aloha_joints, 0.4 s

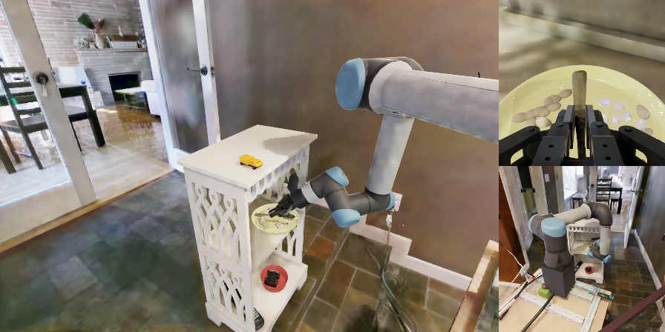R joints -204 -3 88 -208 -48 -47, 702 21 -293, 63 46 -63, 59 -81 0, 9. Camera 148 585 278, 70 -57 -42, -64 -76 -4
[-3.554, -0.046, 1.544, -3.624, -0.830, -0.821, 0.11]

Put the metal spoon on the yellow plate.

[-3.554, -0.036, 1.535, -3.625, -0.829, -0.822, 0.00]
